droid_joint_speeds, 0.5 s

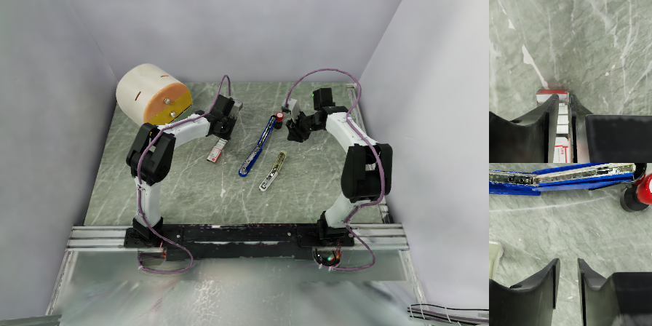R joints 5 97 70 -37 -37 -51, 366 -197 109, 31 62 -72, 90 -44 0, 19. L joints -33 117 82 -20 -4 -5, 415 51 42, 52 -26 -81, -44 -90 0, 11. Camera -185 -7 936, 46 -1 -89, -1 -100 1

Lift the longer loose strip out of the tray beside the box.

[0.00, 0.00, 0.00, 0.00, 0.00, 0.00, 0.78, 0.01, 0.02, 0.01, -0.01, 0.01, 0.00, 0.87]
